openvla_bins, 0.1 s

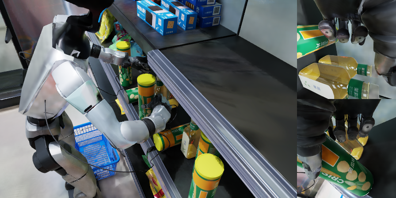R 9 21 911, -67 11 73, -61 49 -63, 62, tips -12 -55 142, -11 -144 140, 8 -81 91, 21 -85 88, 33 -90 77. L 15 -134 1010, 51 64 -58, 74 4 68, 65, tips -45 74 111, -37 164 107, -15 99 72, 1 101 74, 16 98 65. Camera 710, 0 -78 -63

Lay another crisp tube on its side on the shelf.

127 128 128 128 128 128 255 128 128 128 128 128 128 128 128 128 128 128 128 128 128 128 128 128 128 128 128 128 255 128 128 128 128 128 128 128 128 128 128 128 128 128 128 128
